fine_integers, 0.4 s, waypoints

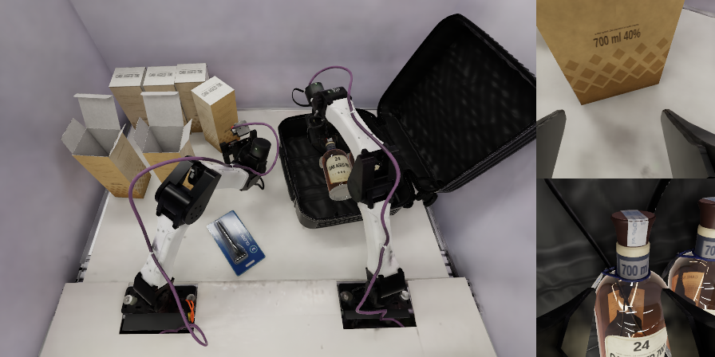R 497 -218 116, 38 -27 -88, 9 -94 33, 59. L 511 116 66, 85 49 -19, 49 -87 -1, 84. Camera -108 10 852, 52 -2 -85, -1 -100 1
49686,-21795,11550,27725,2155,5242,5945,51090,11642,6575,-21271,-5475,-17472,8369

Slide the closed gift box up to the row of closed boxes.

49693,-21792,11563,27752,2252,5354,5965,52434,10823,6294,-21200,-5477,-17467,2841
